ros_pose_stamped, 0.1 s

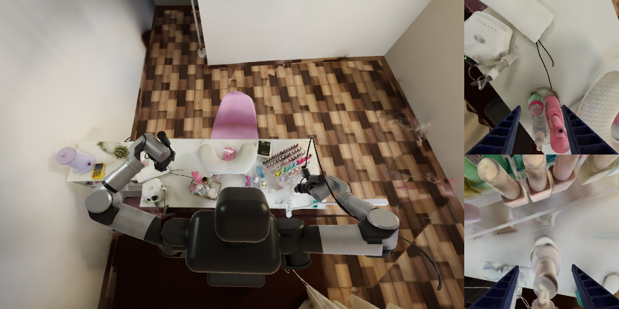R 271 -401 135, 29 6 -95, 22 -98 0, 67. L 355 358 278, 9 15 -98, 87 -50 1, 55. Camera 26 -4 1234, 38 2 -92, 2 -100 -1
right_pose: {position: {x: 0.2714, y: -0.4014, z: 0.1354}, orientation: {x: -0.983, y: -0.108, z: -0.150, w: 0.015}}
right_gripper: {position: 0.0674}
left_pose: {position: {x: 0.3547, y: 0.3584, z: 0.2779}, orientation: {x: -0.861, y: -0.501, z: -0.078, w: 0.039}}
left_gripper: {position: 0.0550}

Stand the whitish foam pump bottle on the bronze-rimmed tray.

right_pose: {position: {x: 0.2707, y: -0.4020, z: 0.1148}, orientation: {x: -0.984, y: -0.104, z: -0.146, w: 0.017}}
right_gripper: {position: 0.0590}
left_pose: {position: {x: 0.3548, y: 0.3585, z: 0.2781}, orientation: {x: -0.861, y: -0.501, z: -0.078, w: 0.039}}
left_gripper: {position: 0.0559}
